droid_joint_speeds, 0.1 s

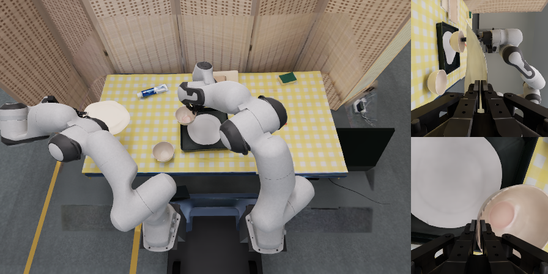R joints 37 30 -8 -105 21 133 131, 546 101 120, -9 18 -98, -33 92 20, 5. L joints 41 59 38 -61 -72 35 9, 417 614 281, 11 -98 -14, 2 -14 99, 3. Camera -198 3 1233, 46 3 -89, 2 -100 -2

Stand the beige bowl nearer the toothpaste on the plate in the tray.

[-0.12, -0.19, -0.06, -0.32, 0.02, 0.05, -0.21, 1.00, 0.00, 0.00, 0.00, 0.00, 0.00, 0.00, 0.00, 1.00]
